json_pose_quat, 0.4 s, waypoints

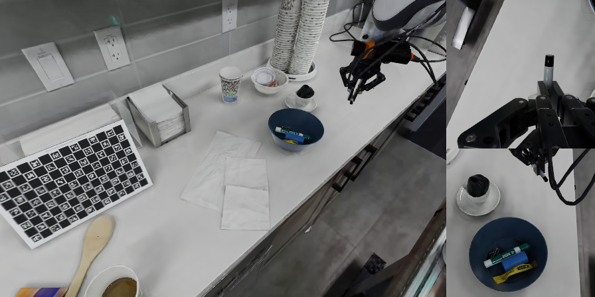R 493 -131 126, -10 13 -99, 88 47 -3, 10. Camera 261 606 576, 52 -43 -74, -63 -78 1
{"arm": {"position": [0.493, -0.131, 0.126], "rotation": [0.078, -0.514, -0.854, -0.031], "gripper": 0.010}}

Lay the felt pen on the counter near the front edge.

{"arm": {"position": [0.480, -0.206, 0.122], "rotation": [0.075, -0.502, -0.861, -0.043], "gripper": 0.000}}
